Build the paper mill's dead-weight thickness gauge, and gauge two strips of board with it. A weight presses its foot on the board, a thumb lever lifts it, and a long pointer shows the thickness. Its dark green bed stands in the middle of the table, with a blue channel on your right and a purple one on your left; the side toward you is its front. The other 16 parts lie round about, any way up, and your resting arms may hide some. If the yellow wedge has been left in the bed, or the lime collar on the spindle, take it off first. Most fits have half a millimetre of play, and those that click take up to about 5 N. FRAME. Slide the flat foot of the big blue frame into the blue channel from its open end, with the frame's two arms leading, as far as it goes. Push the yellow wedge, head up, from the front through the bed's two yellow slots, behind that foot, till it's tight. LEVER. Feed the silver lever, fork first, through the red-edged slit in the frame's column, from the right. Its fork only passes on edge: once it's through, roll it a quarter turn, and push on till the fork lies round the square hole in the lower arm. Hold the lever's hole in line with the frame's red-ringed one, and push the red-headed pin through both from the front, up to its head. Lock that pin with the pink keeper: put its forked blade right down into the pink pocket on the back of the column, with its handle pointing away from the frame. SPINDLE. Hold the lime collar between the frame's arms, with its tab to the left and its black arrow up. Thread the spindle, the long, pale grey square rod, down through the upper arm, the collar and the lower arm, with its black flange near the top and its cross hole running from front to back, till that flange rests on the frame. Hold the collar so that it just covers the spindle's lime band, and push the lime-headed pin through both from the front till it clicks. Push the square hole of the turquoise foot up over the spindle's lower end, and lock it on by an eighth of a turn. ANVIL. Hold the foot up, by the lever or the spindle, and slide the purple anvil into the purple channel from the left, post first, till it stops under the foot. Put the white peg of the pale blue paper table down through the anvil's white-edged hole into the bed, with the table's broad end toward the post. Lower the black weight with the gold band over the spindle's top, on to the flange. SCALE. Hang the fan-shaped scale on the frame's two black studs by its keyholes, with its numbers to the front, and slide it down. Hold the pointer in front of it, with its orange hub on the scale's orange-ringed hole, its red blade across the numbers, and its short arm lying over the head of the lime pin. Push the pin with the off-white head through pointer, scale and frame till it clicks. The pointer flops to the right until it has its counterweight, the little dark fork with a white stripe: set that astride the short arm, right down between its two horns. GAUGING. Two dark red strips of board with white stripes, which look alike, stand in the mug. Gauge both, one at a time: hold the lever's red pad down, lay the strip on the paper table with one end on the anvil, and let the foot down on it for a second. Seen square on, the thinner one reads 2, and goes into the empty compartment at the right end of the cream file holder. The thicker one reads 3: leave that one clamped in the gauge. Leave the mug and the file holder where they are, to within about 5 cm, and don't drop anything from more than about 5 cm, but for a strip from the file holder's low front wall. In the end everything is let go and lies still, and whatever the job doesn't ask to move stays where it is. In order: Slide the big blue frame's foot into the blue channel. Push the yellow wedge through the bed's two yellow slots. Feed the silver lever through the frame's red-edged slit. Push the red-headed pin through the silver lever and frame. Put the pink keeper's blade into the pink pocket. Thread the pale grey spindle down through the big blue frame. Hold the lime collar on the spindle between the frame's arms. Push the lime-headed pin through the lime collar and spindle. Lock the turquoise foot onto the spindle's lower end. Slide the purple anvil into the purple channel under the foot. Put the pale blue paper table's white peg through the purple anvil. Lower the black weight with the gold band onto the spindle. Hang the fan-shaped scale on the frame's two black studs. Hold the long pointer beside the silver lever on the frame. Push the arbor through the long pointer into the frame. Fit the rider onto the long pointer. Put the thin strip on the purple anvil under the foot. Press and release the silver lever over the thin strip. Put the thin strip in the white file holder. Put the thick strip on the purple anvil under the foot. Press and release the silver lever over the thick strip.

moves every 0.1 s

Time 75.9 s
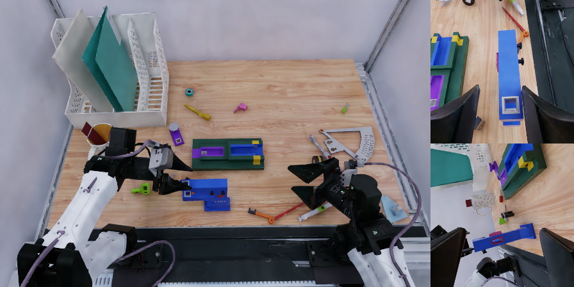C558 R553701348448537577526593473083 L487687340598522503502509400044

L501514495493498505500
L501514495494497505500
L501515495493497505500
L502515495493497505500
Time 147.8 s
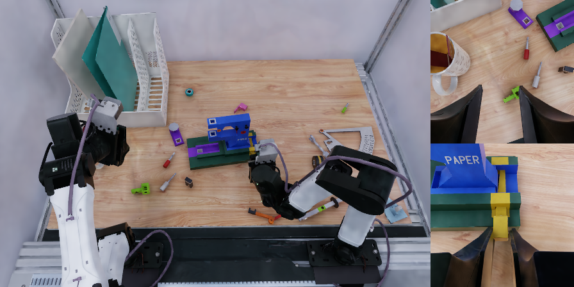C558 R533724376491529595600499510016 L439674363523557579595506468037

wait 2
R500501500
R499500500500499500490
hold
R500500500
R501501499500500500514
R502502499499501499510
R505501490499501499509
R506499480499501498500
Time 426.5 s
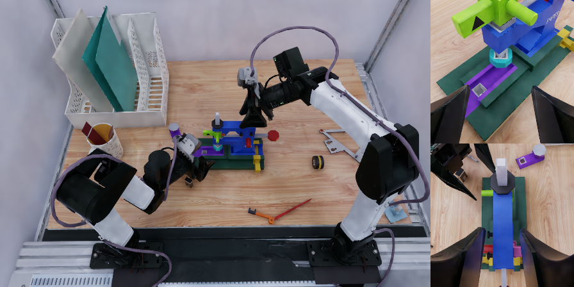C558 R517680385414551504504500600038 L495712377568516571572501431066

hold
hold
R501501500
hold
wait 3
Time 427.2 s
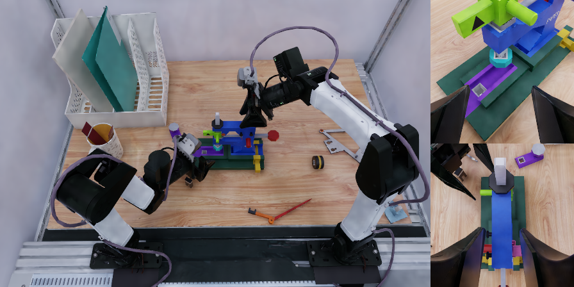C558 R517681386414552504505500600038 L495712377568516571572501431066

L493504501497496501500
L487508502493493502500
L478508506489487502500
L471508511487482502500
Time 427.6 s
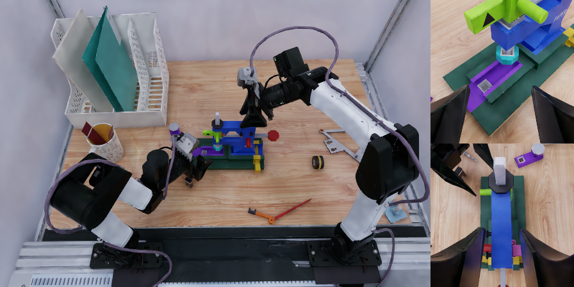C558 R517681386415552505505499600038 L492711378564519574576500435066

L468508514485476502500
L467509517485473502500
L469508519486471501500
L472503522488470500500
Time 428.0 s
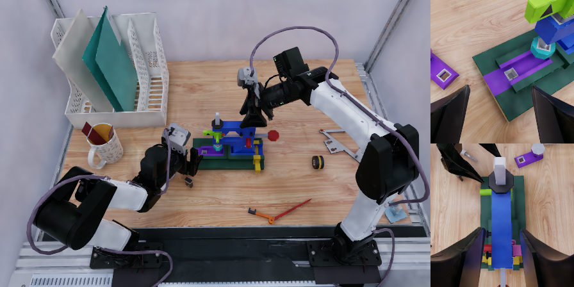C558 R517681386415552505505499600038 L482713382546528584588496454066

L473502523490470500500
L475500522492470499500
L476500522494470499500
L479500520495470500500
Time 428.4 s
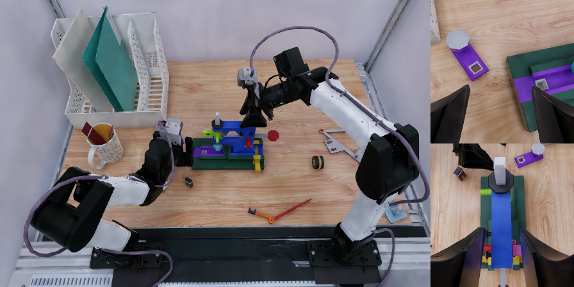C558 R517681386415552505505500600038 L473713388521534592598495479066

L481502520495470500500
L482506520496470501500
L483508519497470502500
L484509518498470502500
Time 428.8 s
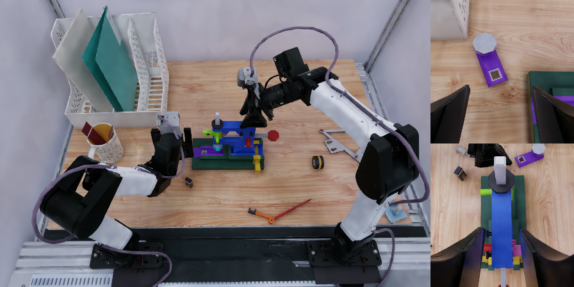C558 R517681386415552504505500600038 L468714394497537593600497504066

L488508517500472503500
L490506517501474502500
L493506514502478503500
L495506512502481502500
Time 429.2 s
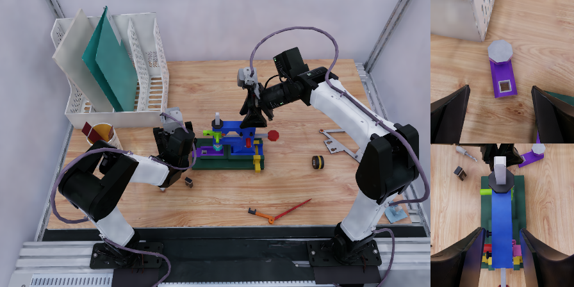C558 R517681386415552504505500600038 L465717399477536590597500524066

L499506509502485502500
L503507508502487502500
L504506509502491502500
L503506510501493501500
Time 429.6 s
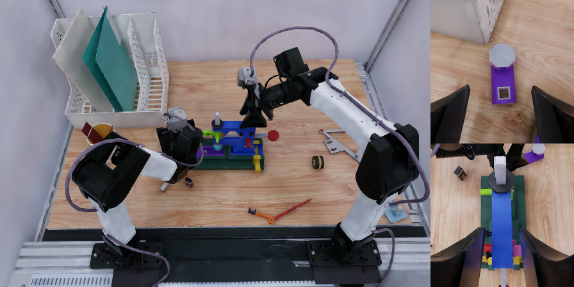C558 R517681386415552504505500600038 L465719401468535588594502533066

L502505510501495501500
L501502511501495500500
L500502511502496499500
L498502511501496499500
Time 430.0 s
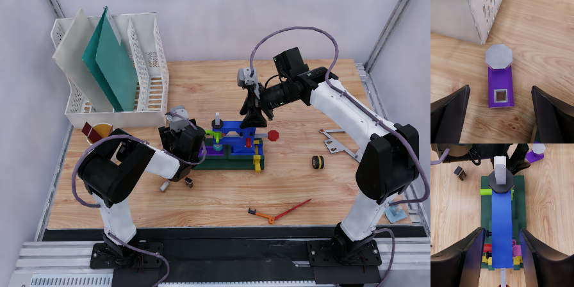C558 R517681386415552504505500600038 L465720403467535588594503534066

L496502510501496500500
L497501509501496500500
L500500508501497499500
L502500507
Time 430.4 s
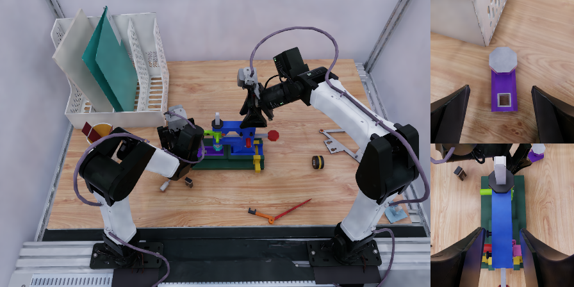C558 R517681386415552504505500600038 L464721404466535587594503535066

L502499506
L502500506
L502500506
L501500504
L499501502
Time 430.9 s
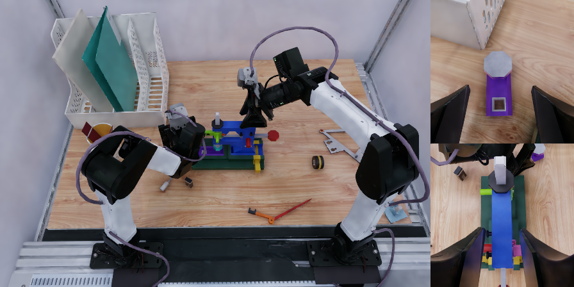C558 R517681386415552504505500600038 L465721406466534587593502536066

L498501500
L498501499
L498501499
hold
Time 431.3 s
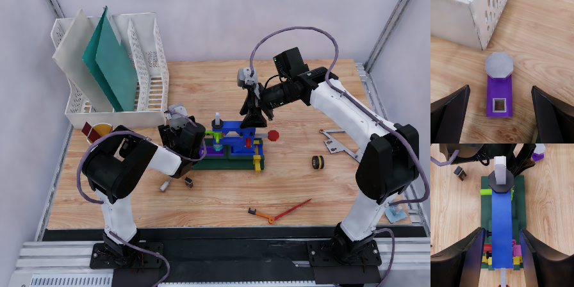C558 R517681386415552504505500600038 L465721406465534587593501537066

hold
hold
hold
L499500506
L498499512500501501500
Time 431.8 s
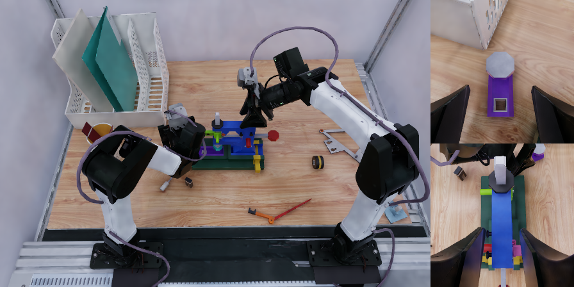C558 R517681386415552504505500600038 L464721406464534587593502538066

L496500518
L497501518501502500500
L500501515501503500500
L503501513501504499500
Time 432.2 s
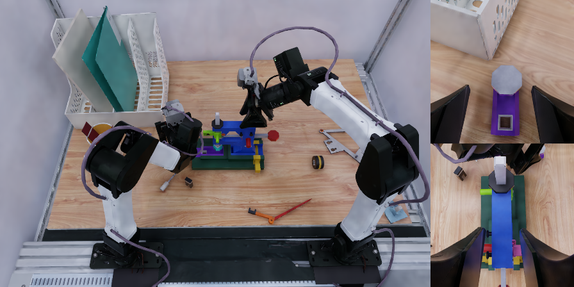C558 R517681386415552504505500600038 L461722410461534585591503541066

L505499513502504499500
L505500513502504499500
L504500512502504499500
L504502510501504499500
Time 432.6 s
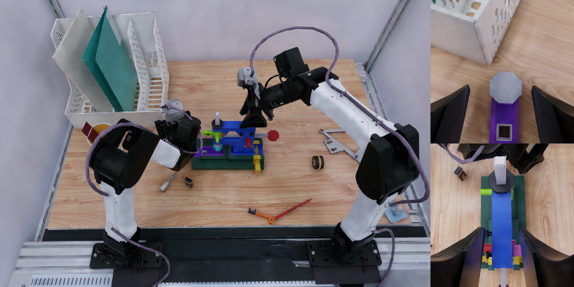C558 R517681386415552505505500600038 L460723412461534585591503541066

L504502508501504499500
L505501507501504500500
L506500505501504500500
L507498505501504500500
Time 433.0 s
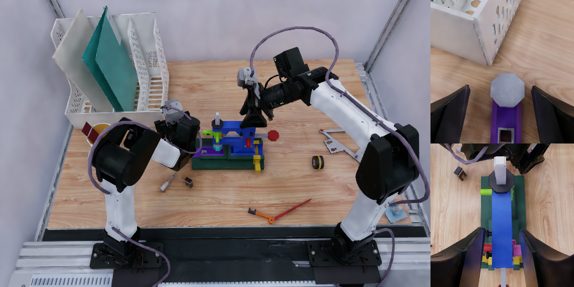C558 R517681386415552505505500600038 L459725413460535585591503541066

L507496505502504499500
L507496505502504499500
L507497504502504499500
L506498504501503499500
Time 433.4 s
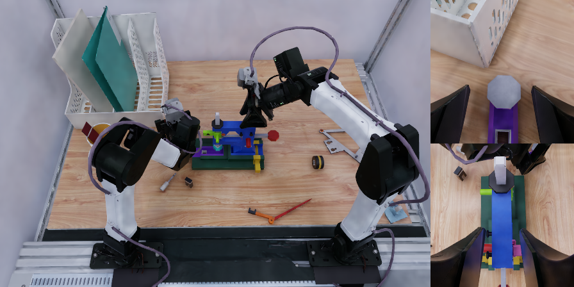C558 R517681386415552505505500600038 L460724414462534586592502540066

L504499502
L503500501
hold
hold
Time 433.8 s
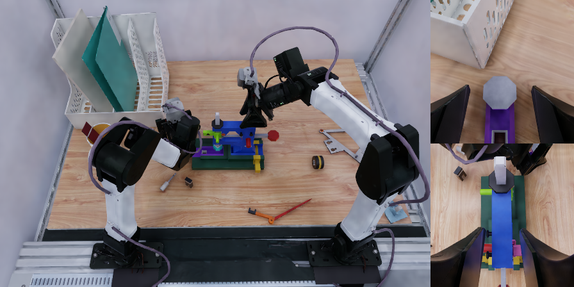C558 R517681386415552505505500600038 L461724414464534587592502538066

hold
hold
L500500500500500500460
L500500500500500500460
L500500499500500500460
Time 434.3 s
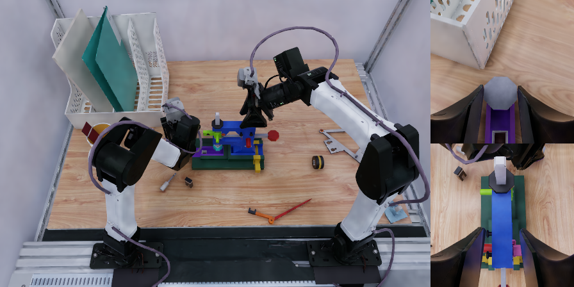C558 R517681386415552505505500600038 L461724414464534587592502538034

L499500499500500500467
L499500499500500500467
L500500500500500500467
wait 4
R510499501499504499500 L499495498498500501490
R520497501498508497500 L498490496497500502490
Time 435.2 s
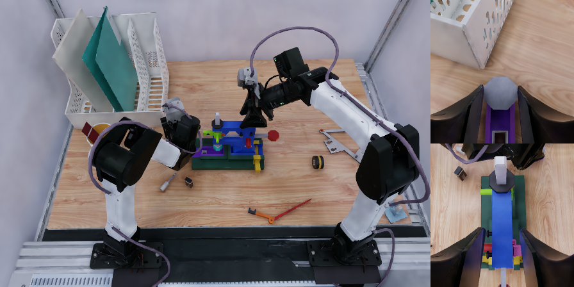C558 R518681386415552505506500600038 L461724414464534587592502538034

R536492501498515496500 L498480496497500502490
R549487502498521495500 L499471496496501502490
R561486498498526495500 L501470495494505504490
R566487496498529495500 L504472496493509505490
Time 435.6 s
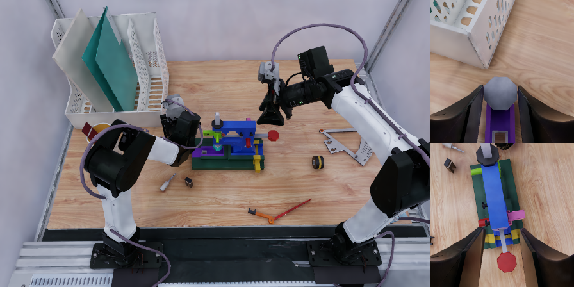C558 R533675386418553522524498597038 L461720413464538586593506536034

R567491491497530495500 L506481492487516509490
R566494489496531495500 L506490487480522513490
R564499485495532495500 L506490484476527515490
R563502482495532495500 L507487483474531515490
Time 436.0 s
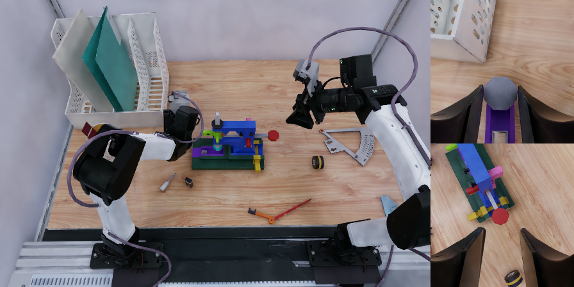C558 R554670382430555545552496585038 L464719410476550583597520515034

R560506479495532496500 L508484483475533513490
R558507478495533497500 L508484481476535512490
R554510476495533498500 L508486480477535510490
R552511474495533498500 L508487478478536508490
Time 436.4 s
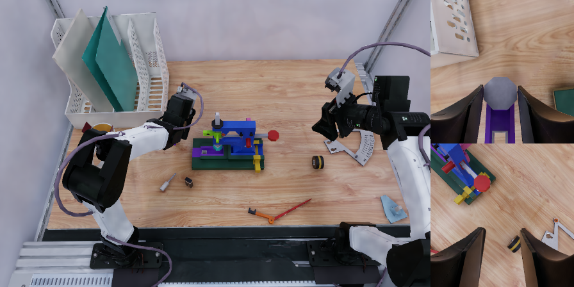C558 R571670374448555565576494565038 L467717406495567574594529480034

R547513475495531499500 L509487479480536505490
R543514476496529499500 L510486479481537503490
R535515480496525500500 L511485479484537500490
R529516483496521500500 L512484479485537498490
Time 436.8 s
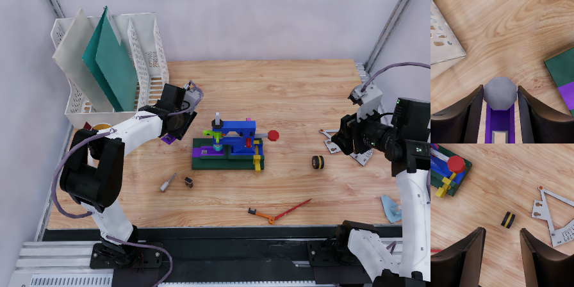C558 R583671365467554577590493543038 L469715402514579559582525448034

R522513489496516500500 L512486478487536496490
R517510493497512500500 L512488478487536494490
R512510498496508500500 L513491478489536491490
R508508501496506500500 L513494478489536489490
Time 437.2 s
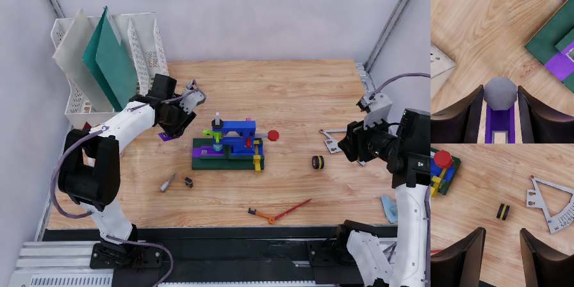C558 R587672361475554580594493534038 L472712398534583545563515424034

R506507503496504500500 L514498477490535486490
R506506503497504500500 L515500476491534484490
R506506503497503500500 L516499476493533481490
R506506503497503500500 L517497477495532478490
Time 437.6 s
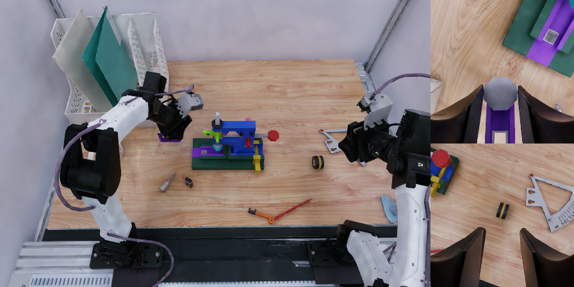C558 R587673361476554580594493533038 L473713394553580527540504408034

R504505503497502500500 L518495479498530475490
R504504503497502500500 L518495479499528473490
R502503502 L518495479501525471490
L518494478502523469490
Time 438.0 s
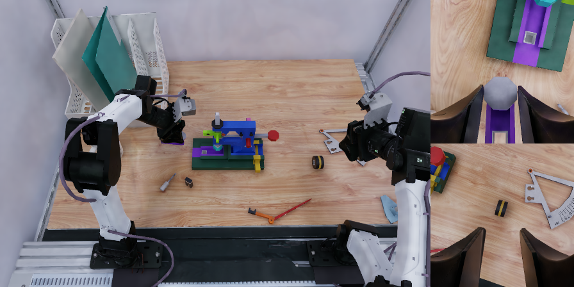C558 R588674362478557579595494531038 L476714391572568513518500402034

L517495478503519468490
R500498500 L515497476503516468490
R500497500 L514501475501512471490
R499497500 L512501477500509473490
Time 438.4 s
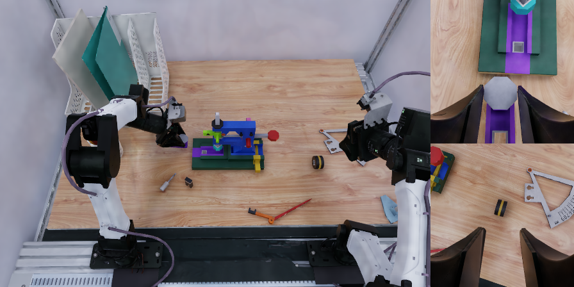C558 R589675362478557579595495530038 L478715388586550506505503400034

R499497500 L512499480499506477490
R499497500 L511498484499504480490
R500498500 L512498486498502485490
R499497500 L514499489497501488490
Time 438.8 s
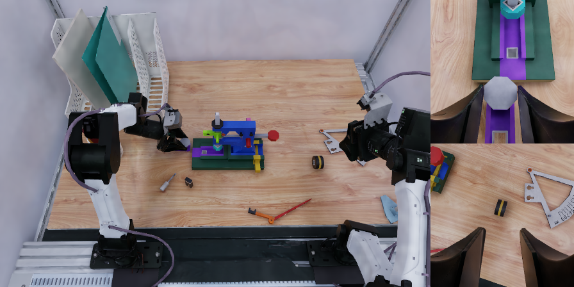C558 R589675362478557579595494530038 L479717387591540505502507400034

R499498500 L515500489496501491490
R499498500 L517500488494501492490
L517500486493501492490
L518500484492502492490
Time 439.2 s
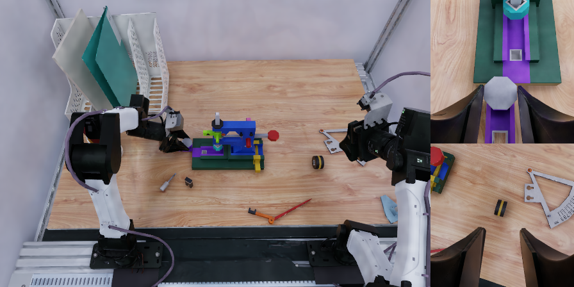C558 R589674362478557579595494530038 L481719388592539506503509400034

L516500482491502492490
L515499481491503493490
L515499481493503493490
L515499481493504493490
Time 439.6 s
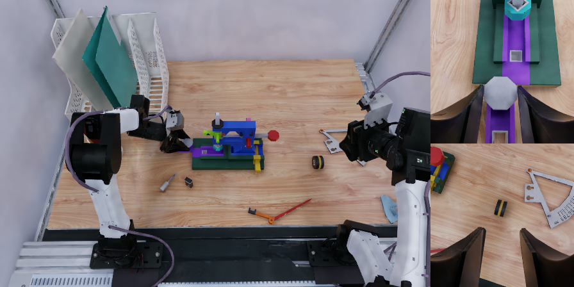C558 R589674362478557579595494530038 L481719388592539507505507400034

L515499481493504493490
L514499481494504493490
L515499481494504493490
L514499481494504493490
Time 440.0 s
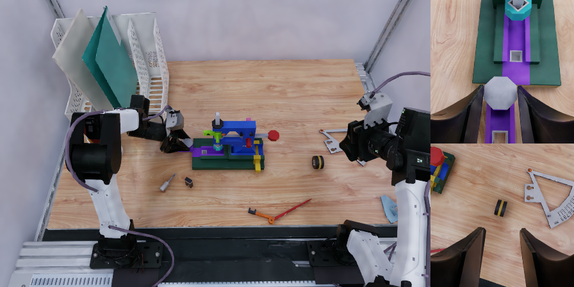C558 R589674362478557579595494530038 L481719388592539507505507400034

L515499481494504493490
L514499481494504494490
L514499481494504494490
L514499481494505494490
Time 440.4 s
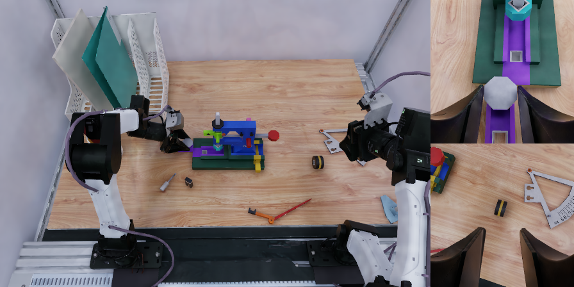C558 R589674362478557579595494530038 L481719388592538507505507400034

L514499481494505494490
L514499481494505494490
L514499481494504494490
L500500500500500500490
hold
hold
hold
L502500499
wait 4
L499498498
L497496498498500500490
L496491498
L495487498499500499490
L500486494498501497490
L503487490497502496490
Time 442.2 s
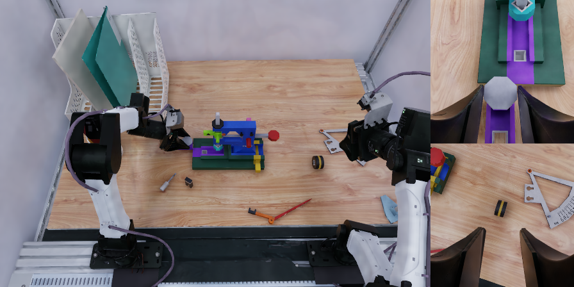C558 R589674362478557579595494530038 L481718389592539508504509401034

L506489486496502493490
L509489483495503491490
L509489483496503491490
L510491482495502491490
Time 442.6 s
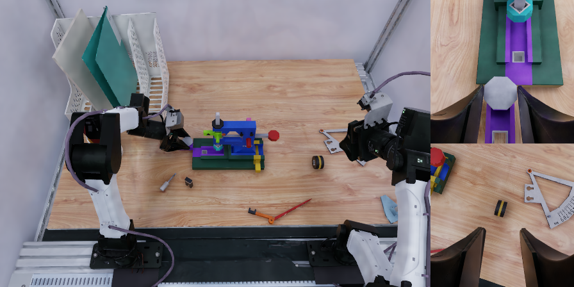C558 R589674362478557579595494530038 L481718388592538507504509400034

L510494482495502491490
L510493483494502492490
L511492486495502492490
L511494486494501493490
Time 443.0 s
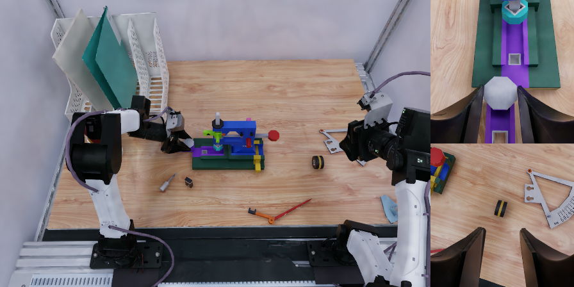C558 R589674362478557579595494530038 L482719387593537506503509400034

L511495485494501494490
L510497484494501494490
L508499484493501495490
L507501483493501496490
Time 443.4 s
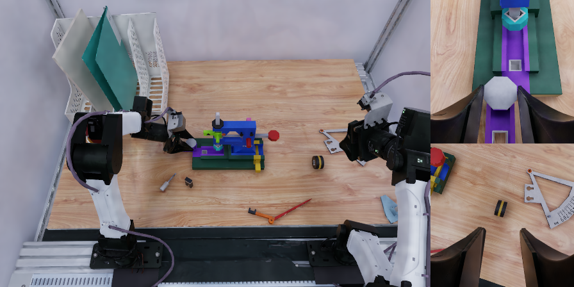C558 R589674362478557579595494530038 L484719387594534506503510401034

L505501483492501497490
L505501483492501497490
L504501483492501498490
L503501484492501498490
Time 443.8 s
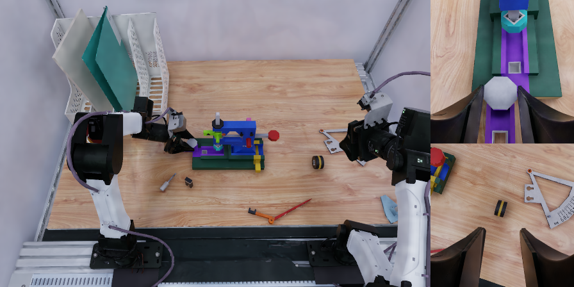C558 R589674362478557579595494530038 L485719387594533506503510401034

L502501484492501498490
L502501484492500498490
L502501485493500498490
L502501487494500498490
L501500491495500500490
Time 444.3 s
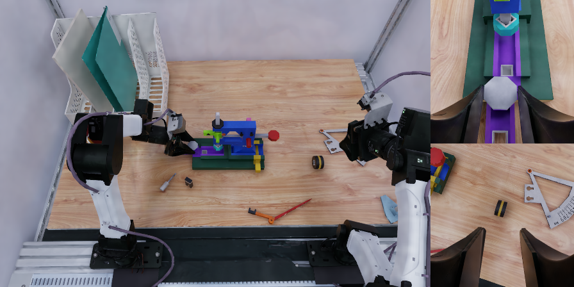C558 R589674362478557579595494530038 L486718385595531504503506400034

L500500495497500501490
L499500497
hold
hold
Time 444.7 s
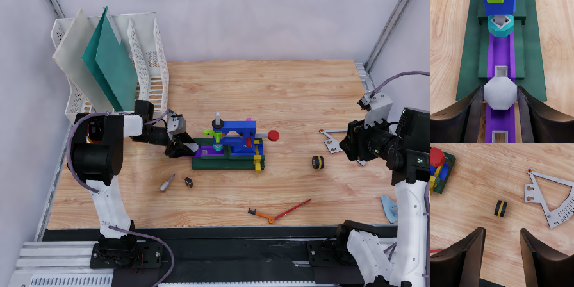C558 R589674362478557579595494530038 L486719383595531503502503400034

hold
L499500502
L499500502
L499500503
L499500503
L499500503
L499500503
L498500503
L497500503501499500490
L497500503
L497499503
L499500502
L499500502
L499499502
L499500502
L499500502
L499499502
L499500502
L499500502
L499500502
L499499502
L499500502
L498499503501499501490
L497499504
L497499503
L497499504
L498499503
L498499503
L498499503
L498499503
L498499503
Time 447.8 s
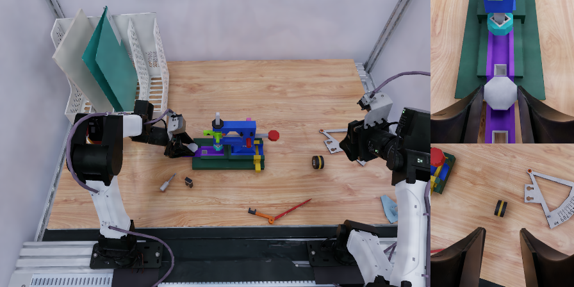C558 R589674362478557579595494530038 L485719383595532503503502400034

L499499503
L499499503
L500499502
hold
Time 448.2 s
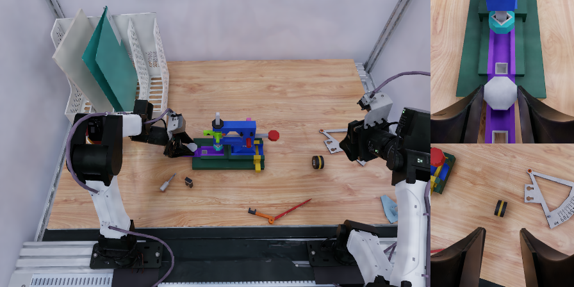C558 R589674362478557579595494530038 L485719383595532504503502400034

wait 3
L502500501502501500490
L504500501
L505501501
L506501500
L507502500
L508502500502501500490
L509502500
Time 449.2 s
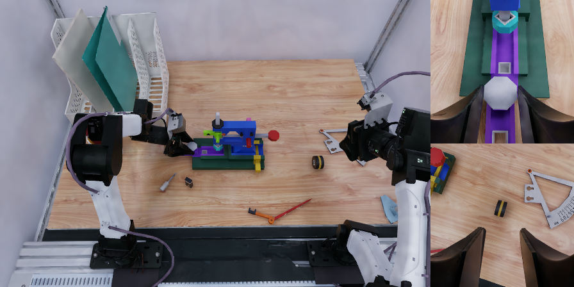C558 R589674362478557579595494530038 L485719384594533505504504400034

L509503498
L511503496
L512503494
L512503492
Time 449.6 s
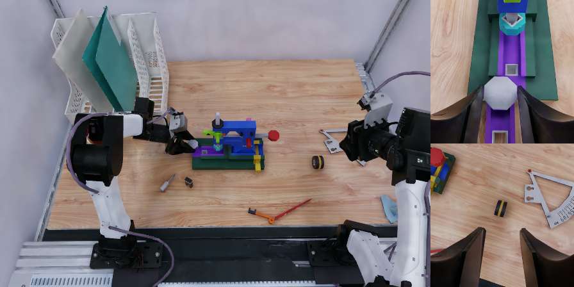C558 R589674362478557579595494530038 L486719386594534507504508400034

L513503490497501498490
L513504489496501498490
L513504488496502498490
L513504487495502498490
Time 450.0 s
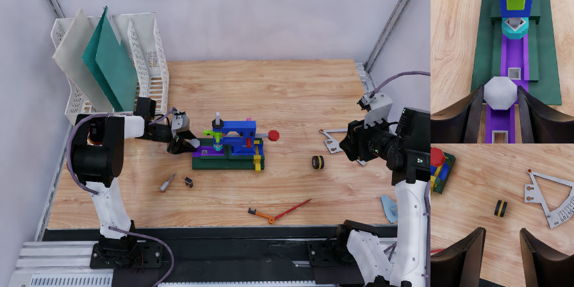C558 R589674362478557579595494530038 L487719387594534508505509401034

L513504486495503498490
L511504485495503498490
L510504485495503498490
L510504485495503498490
L510504485495503498490
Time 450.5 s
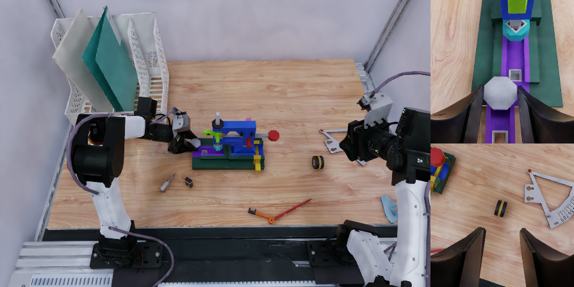C558 R589674362478557579595494530038 L488719387594534508505509401034

L510504485495503498490
L510504485495503498490
L509504486495503498490
L509504486494503498490
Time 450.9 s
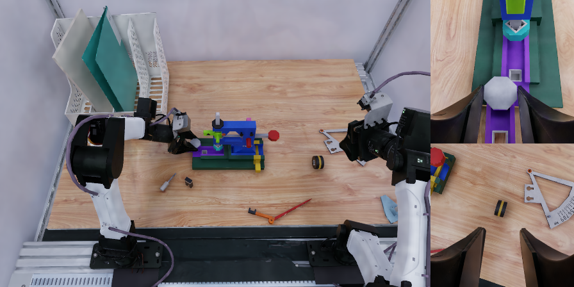C558 R589674362478557579595494530038 L488719387594534509506510401034

L509504486494503498490
L509504486494503498490
L509504486494504498490
L509504486494504498490
